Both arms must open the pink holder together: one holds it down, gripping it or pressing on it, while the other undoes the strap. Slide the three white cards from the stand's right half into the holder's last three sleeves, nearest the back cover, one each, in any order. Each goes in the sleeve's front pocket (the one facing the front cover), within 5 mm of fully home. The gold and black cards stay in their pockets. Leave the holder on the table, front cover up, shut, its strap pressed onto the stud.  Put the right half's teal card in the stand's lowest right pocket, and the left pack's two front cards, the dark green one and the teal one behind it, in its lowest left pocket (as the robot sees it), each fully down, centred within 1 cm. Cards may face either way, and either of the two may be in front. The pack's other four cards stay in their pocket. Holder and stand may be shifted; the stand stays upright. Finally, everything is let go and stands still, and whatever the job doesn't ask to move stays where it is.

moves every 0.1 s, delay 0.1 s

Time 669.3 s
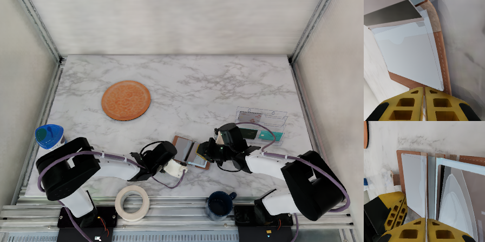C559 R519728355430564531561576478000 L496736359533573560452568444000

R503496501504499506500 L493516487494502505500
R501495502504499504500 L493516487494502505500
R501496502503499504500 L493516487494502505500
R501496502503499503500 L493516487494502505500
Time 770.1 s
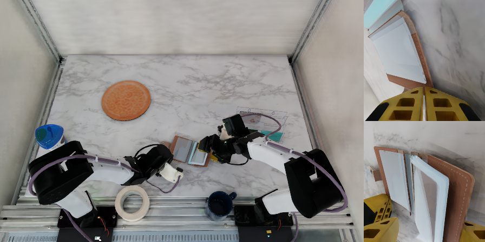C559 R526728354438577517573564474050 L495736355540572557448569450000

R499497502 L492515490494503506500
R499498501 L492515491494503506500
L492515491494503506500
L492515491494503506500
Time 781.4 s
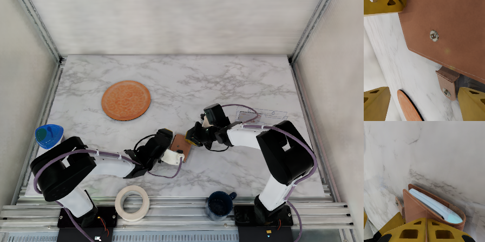C559 R509731370433571521568570478000 L492729369531562572468578447062

R504509496498500497500 L503501504
R504509496498500497500 L502501503
R504509496498500497500 L501501502
R504509496498500497500
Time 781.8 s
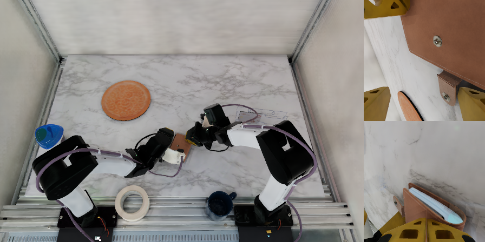C559 R509731370433571521568570478000 L492729370532562572468579447062

R504509496498500497500
R504509496498500497500
R504509496498500497500
R504509496498500497500
R504509496498500497500
R504509496498500497500 L500499501
R504509496498500497500 L499498502
R504509496498500497500 L498496502
R504509496498500497500 L498494503
R504509496498500497500 L498491503
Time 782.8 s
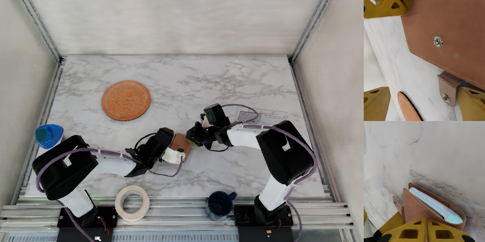C559 R509731370433571521568570478000 L492729370532562572469578446062

R504509496498500497500 L497489504
R504509496498500497500 L498486504
R504509496498500497500 L498483504
R504509496498500497500 L501480504
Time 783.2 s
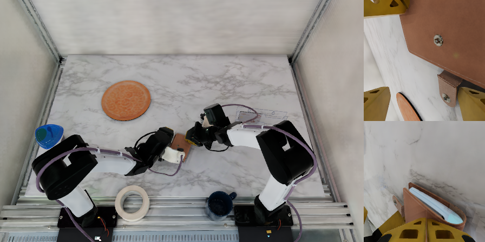C559 R509731370433571521568570478000 L492729371532563570467577445062

R504509496498500497500 L504478504
R504509496498500497500 L507475505503499498500
R504509496498500497500 L509472506504499497500
R504509496498500497500 L509472506504499496500
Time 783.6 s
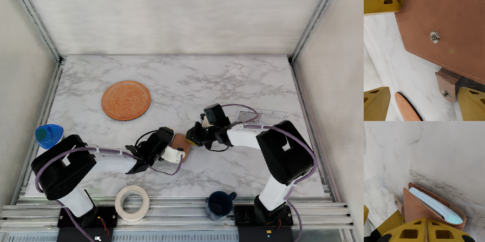C559 R509731370433571521568570478000 L492729371530566569465575443062

R504509496498500497500 L509473506505499496500
R504509496498500497500 L508473506505499495500
R504509496498500497500 L508473506505499495500
R504509496498500497500 L508473506506499495500
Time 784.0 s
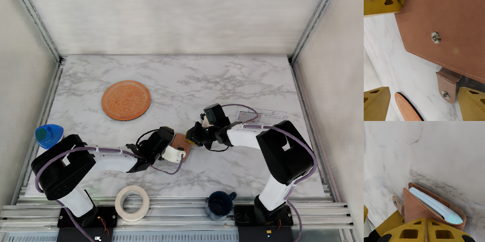C559 R509731370433571521568570478000 L492729371529567568464573443062

R504509496498500497500 L508474505506499494500
R504509496498500497500 L507476506505499495500
R505509496497500497500 L506482505504498496500
R505509495497500497500 L505488505503498497500
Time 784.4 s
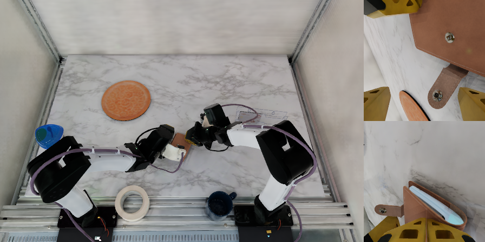C559 R509731370433571521568570479000 L493725372530565569466575444062

R505509495497500497500 L503493503503499498500
R504509494497500497500 L501497501
R504508494497500497500 L501498501
R505508494497500497500 L501498501
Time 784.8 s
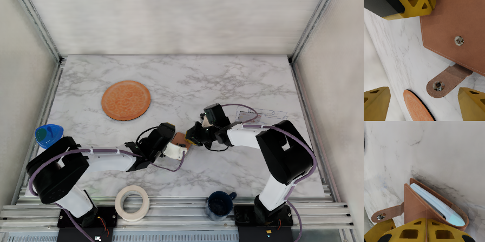C559 R509731370433571521568571479000 L494723372530564571466577445062

R505508494497500497500 L501498502
R505509494497500497500 L501499501
R505508494497500497500 L501499501
R505509494497500497500
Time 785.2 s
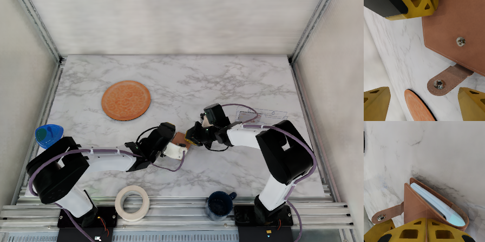C559 R509731371433571521568571479000 L494723372530563571467577446062

R505509494496500497500
R505509493496500497500 L499502499
R505509493496500497500 L499503499
R505509493496500497500 L499503499
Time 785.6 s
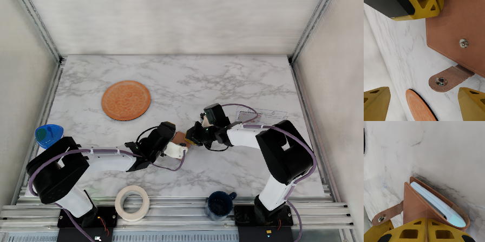C559 R509731371432571522567571479000 L494722373531562572468578447062

R505509493496500497500 L498503498
R505509493496500497500 L498503498
R505509493496500497500 L498503499
R505508493496500497500 L498503499
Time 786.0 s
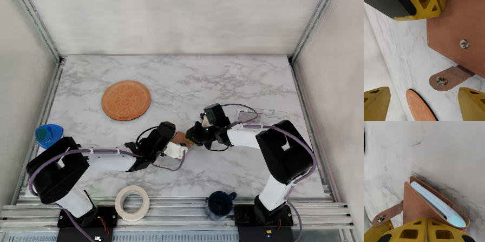C559 R509731371432571522567571479000 L494722373531562572468579447062

R505509493496500497500 L498503498
R505509493496500497500 L494500495500500501494
R506510493496500497500 L489496492501500501494
R506511493496500497500 L485496492495498500494
R506512493496500497500 L484498495490496499500
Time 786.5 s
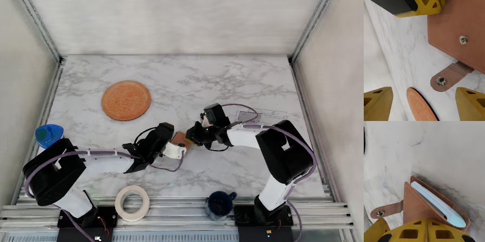C559 R509731371432570522567571479000 L493720372532560573470580448056

R507513493496500497500 L483505497481494498500
R507513493496500497500 L482510499474493498500
R507514492496501497500 L485509499471493496500
R507514493496501496500 L487510495469493495500
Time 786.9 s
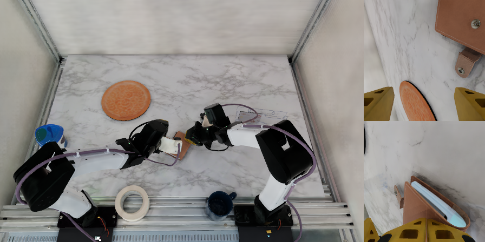C559 R509731371432570521567571480000 L489717374531565569480576438055

R507514493496501496500 L488514490467493496494
R507514493496501496500 L488517487466492496494
R507514493496501496500 L488521486465492496500
R507514493496501496500 L488525484464491497500
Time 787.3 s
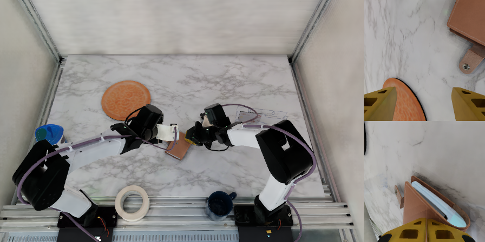C559 R509731371432570521567572480000 L486715377532575558494562422049

R507514493496501496500 L488526483463490497500
R507513493496501496500 L490523483464490496500
R507514493496501496500 L491521482464489496500
R507514493496501496500 L491520482464489496500
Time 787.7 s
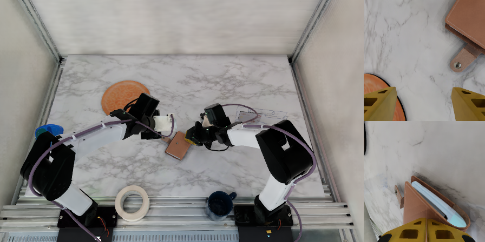C559 R509731371432570521567572480000 L484717379532585542508541409049

R507514493496501496500 L493520480464488496494
R507514493496501496500 L494519480464487496494
R507514493496501496500 L495519478464487495500
R507514493496501496500 L496518478464486495500
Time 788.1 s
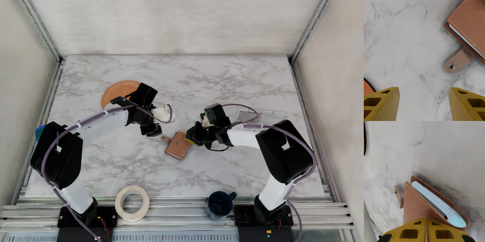C559 R509731371431570521567572480000 L483719380534590526523519405044

R507514492496501496500 L496517478464486495500
R507514493496501496500 L497516478464485495500
R507514493496501496500 L498515478464485495500
R507514493496501496500 L498515477463485495500
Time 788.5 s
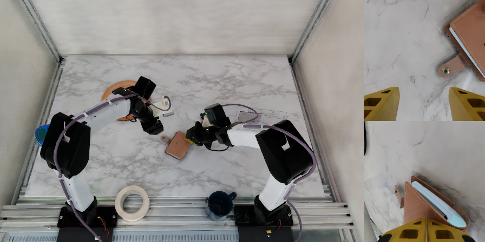C559 R509731371431570521567572480000 L483722381538592512538496408044

R507514492496501496500 L499515477463484495495
R507514493496501496500 L499514476463484495495
R507514493496501496500 L500513476463484495500
R507514493496501495500 L501511476463484494500
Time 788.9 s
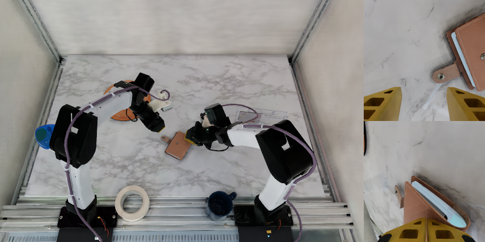C559 R509731371431570521567572480000 L484725382543590498552474418040

R507514493496501495500 L502510477463483494500
R507514493496501495500 L502510477462483494500
R507514493496501495500 L503509477462483494500
R507514493496501495500 L503508478462483494500
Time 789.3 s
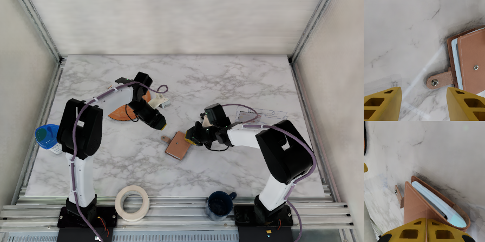C559 R509731371431570521567572480000 L485728382549586486562454436040

R507514493496501495500 L501505477469487496500
R507514493496501495500 L500502477475492497500
R507514492496501495500 L499499477480496498500
R507514493496501495500 L499500478482498498500
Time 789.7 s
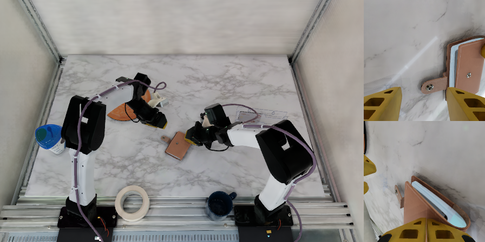C559 R509731371431570521567572480000 L486730382555581480566443451040

R508514493496501495500 L498501479483499499500
R507514493496501495500 L497501480484500499500
R507514493496501495500 L496502480486500500500
R507514493496501495500 L495501482488500501500
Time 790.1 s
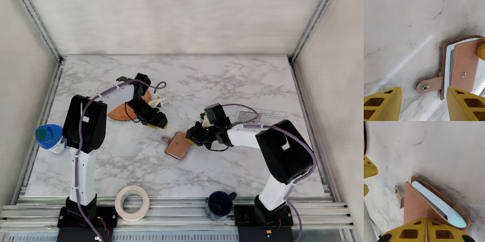C559 R509731371431570521567572480000 L486730380556579476566439456040

R507514493496501495500 L496499484491500501500
R507514493496501495500 L497499487493501501500
R507514493496501495500 L497500491495501501500
R507514493496501495500 L498500495497501501500
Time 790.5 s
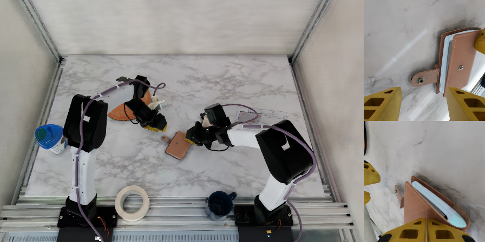C559 R509731371431570521567572480000 L486730377557577470566436461040

R507514493496501495500 L498500498
R507514493496501495500
R507514493496501495500
R508514493496501495500
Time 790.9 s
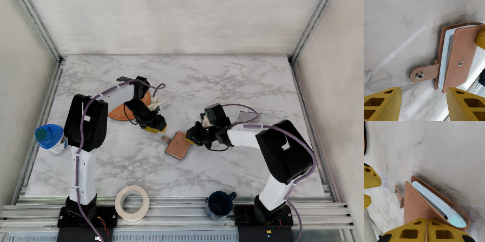C559 R509731371431570521567572480000 L485730376556576468567435463040

R508514493496501495500
R507514493496501495500
R507514493496501495500 L502503500500500501500
R507514493496501495500 L503505498
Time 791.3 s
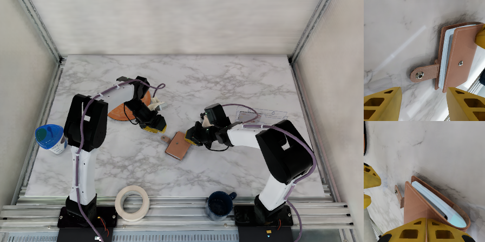C559 R509731371431570521567572480000 L485730376556576468566435462040

R507514492496501495500 L504506497498500502500
R508514493496501495500 L505509496497500502500
R507514493496501495500 L506510495496500502500
R508514493496501495500 L506510495496499502500
R507514493496501495500 L506506495497499502500
R507514493496501495500 L507503496
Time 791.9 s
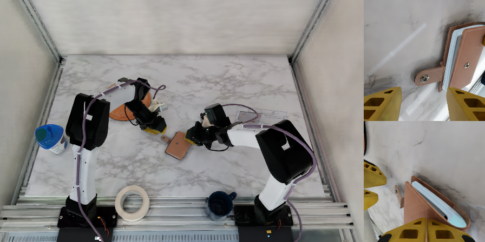C559 R509731371431570521567572480000 L485733376555576466567435463040

R507514493496501495500 L506502497
R508514493496501495500 L505502497
R508514493496501495500 L505502497
R507514493496501495500 L505502497
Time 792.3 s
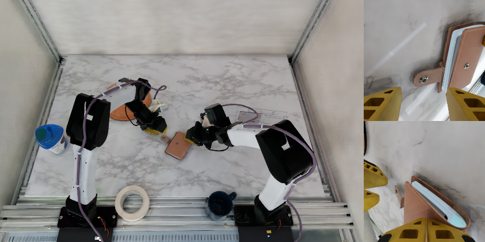C559 R509731371431570521567572480000 L485733375555576466567435464040

R507514493496501495500 L504502498
R508514493496501495500 L503502499
R508514493496501495500 L501502501
R507514493496501495500
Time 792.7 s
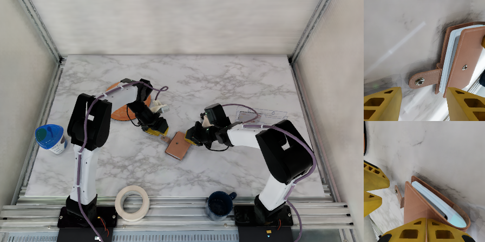C559 R509731371431569521567572480000 L487733374554576465568435465040

R507514493496501495500
R508514493496501495500 L500502501
R507514493496501495500 L500504501
R507514493496501495500 L500506501500500500500
R507514493496501495500 L500508501
R507514493496501495500 L500509501499501501500
R507514493496501495500 L500508501
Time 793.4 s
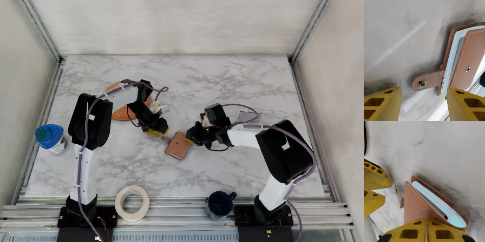C559 R509731371431569521567572480000 L487734374554576464568435466040

R508514493496501495500 L500508501
R508514493496501495500 L500500500500500500500
R507514492496501495500
R507514493496501495500
R508514493496501495500
R507514493496501495500 L499499498507504503500
R507514493496501495500 L498498495513507505500
R508514493496501495500 L500500495516507511500
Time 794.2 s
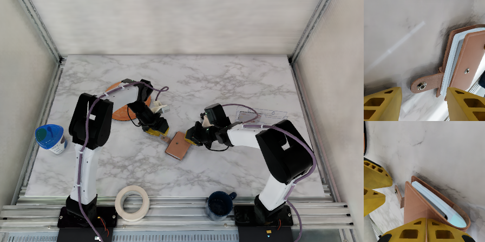C559 R509731371431569521567572480000 L487734374554576464568435466040

R507514493496501495500 L500502495518506517500
R507514493496501495500 L498501500515503514500
R508514493496501495500 L496500502510501509500
R508514493496501495500 L496499503507500504500
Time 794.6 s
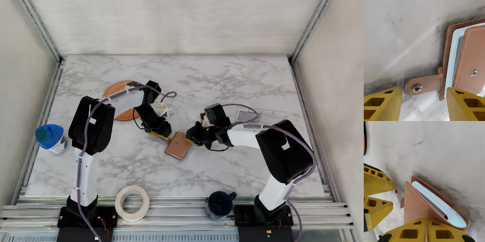C559 R509731371431569521567572480000 L488735372543585470572448454040

R507514493496501495500 L496498503505500503500
R507514493496501495500 L496498503505500503500
R507514493496501495500 L496498503506500503500
R508514493496501495500 L496498502505500502500
